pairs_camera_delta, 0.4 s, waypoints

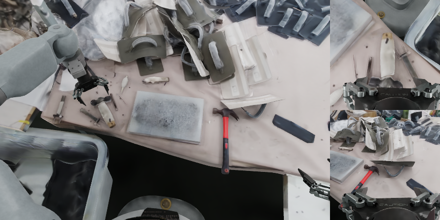R 442 161 642, -25 -48 84, 96 -26 13, 101. L -287 -41 910, 13 60 78, -87 46 -21, 101. Camera 870, 0 -42 -91

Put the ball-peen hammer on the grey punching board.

L: position x=+8 y=+12 z=+4 rotation rx=+0.1 ry=-0.1 rz=+0.1 grip=-37
